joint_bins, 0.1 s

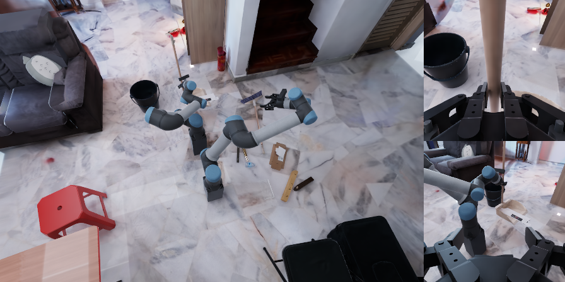R joints -182 -64 37 -8 -49 -155, 450 32 840, -60 67 -43, 74 67 0, 85. L joints -134 -131 152 -146 -49 -46, -19 655 549, -17 76 -62, 97 24 3, 17. Camera -175 -786 1945, 15 48 -86, 96 -29 0

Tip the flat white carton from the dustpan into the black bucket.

128 128 128 128 128 128 254 127 128 128 128 129 127 0
